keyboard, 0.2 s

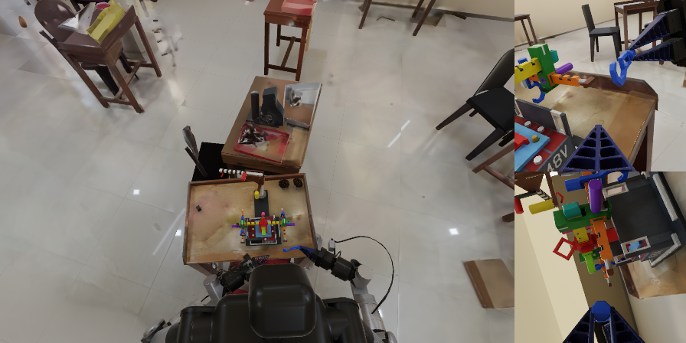R 190 1193 258, -82 14 56, -2 97 -26, 15. L 30 1201 221, 84 9 54, 53 10 -84, 0. Camera 1338, -2 87 50, 100 2 0

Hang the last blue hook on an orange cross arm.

R> a9 f5 w7 i5 e2 l1 x15
